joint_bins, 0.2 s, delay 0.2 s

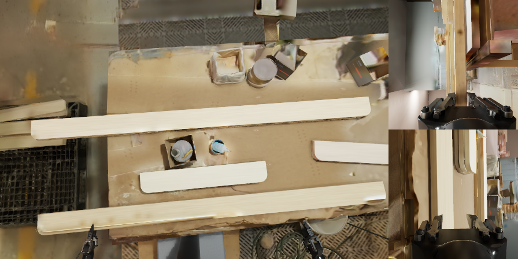R joints -159 57 89 107 -34 38 21, 196 -545 85, 90 13 -42, 42 1 91, 44. L joints 131 -57 -55 -99 60 -23 -50, 240 444 11, 98 -18 -2, -2 0 -100, 19. Camera 522 -72 1088, 14 -1 -99, -7 -100 0

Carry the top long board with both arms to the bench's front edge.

128 128 128 128 128 128 128 127 128 128 128 128 128 128 127 129
